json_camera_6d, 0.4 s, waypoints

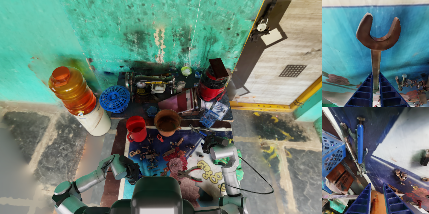R 278 228 1271, -10 1 99, -35 94 -4, 24. L -127 445 1229, 32 49 81, 5 -87 50, 13. Camera 1310, -1 -50 -87
{"right": {"position": [0.278, 0.228, 1.271], "rotation": [0.931, 0.352, 0.095, -0.349, 0.936, -0.042], "gripper": 0.024}, "left": {"position": [-0.127, 0.445, 1.229], "rotation": [-0.944, 0.123, 0.305, 0.049, -0.865, 0.499], "gripper": 0.013}}

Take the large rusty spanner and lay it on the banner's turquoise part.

{"right": {"position": [0.297, 0.218, 1.279], "rotation": [0.925, 0.370, 0.081, -0.367, 0.929, -0.054], "gripper": 0.024}, "left": {"position": [-0.126, 0.449, 1.234], "rotation": [-0.944, 0.125, 0.306, 0.048, -0.864, 0.501], "gripper": 0.000}}
